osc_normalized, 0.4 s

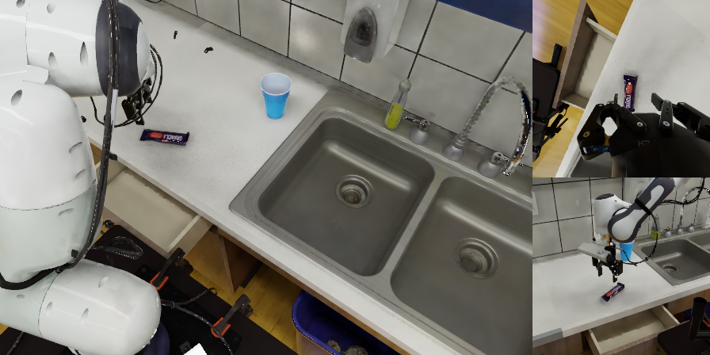R 443 384 298, 0 0 -100, 87 49 0, 75. Camera 14 -319 1098, 46 32 -83, 58 -82 0

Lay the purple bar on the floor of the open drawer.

[0.007, -0.008, -0.267, 0.006, 0.002, -0.040, -0.71]
